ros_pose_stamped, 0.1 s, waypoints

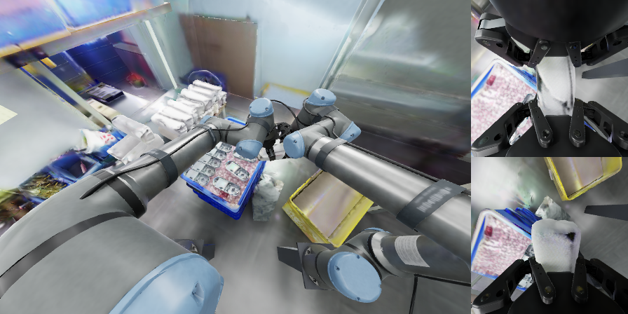R 475 -170 790, -3 17 -98, -99 -17 0, 63. L 465 -107 791, 5 -29 -96, -98 -18 0, 61. Camera 86 43 1364, 53 4 -85, 2 -100 -3
right_pose: {position: {x: 0.4754, y: -0.1696, z: 0.7897}, orientation: {x: -0.763, y: 0.641, z: 0.068, w: 0.054}}
right_gripper: {position: 0.0630}
left_pose: {position: {x: 0.4646, y: -0.1066, z: 0.7906}, orientation: {x: 0.759, y: -0.634, z: 0.114, w: 0.094}}
left_gripper: {position: 0.0611}

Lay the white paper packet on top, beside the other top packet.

right_pose: {position: {x: 0.4760, y: -0.1693, z: 0.7905}, orientation: {x: -0.761, y: 0.643, z: 0.067, w: 0.056}}
right_gripper: {position: 0.0860}
left_pose: {position: {x: 0.4632, y: -0.1075, z: 0.7902}, orientation: {x: 0.756, y: -0.638, z: 0.112, w: 0.095}}
left_gripper: {position: 0.0221}
